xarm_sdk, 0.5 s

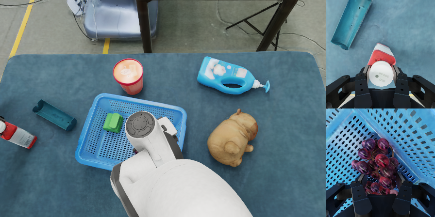R 436 13 29, 1 -2 -100, -83 -56 0, 53. L 489 508 173, -1 2 -100, -100 -3 1, 40. Camera 267 -50 843, 38 3 -92, 0 -100 -3
right.set_servo_cartesian([435.8, 13.4, 29.3, -180.0, -1.4, -55.8])
right.set_gripper_position(534)
left.set_servo_cartesian([489.4, 508.1, 173.5, 179.4, 1.3, -88.2])
left.set_gripper_position(399)

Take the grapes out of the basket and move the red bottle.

right.set_servo_cartesian([438.0, 20.1, 69.4, -179.9, -0.2, -56.5])
right.set_gripper_position(64)
left.set_servo_cartesian([492.6, 507.3, 195.7, 180.2, -0.3, -89.2])
left.set_gripper_position(0)
